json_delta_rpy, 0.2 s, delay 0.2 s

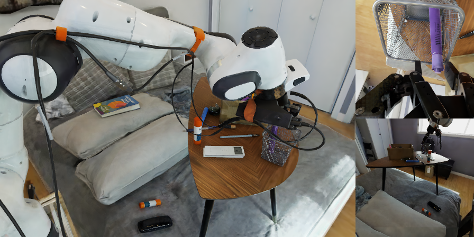R 737 -208 128, 53 2 -85, -27 95 -15, 33. Camera 131 -523 575, 47 66 -58, 81 -59 -2

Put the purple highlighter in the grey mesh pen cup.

{"arm": {"position": {"x": -10.8, "y": 2.5, "z": 18.9}, "rotation": {"roll": -0.2, "pitch": 0.3, "yaw": 0.4}}}
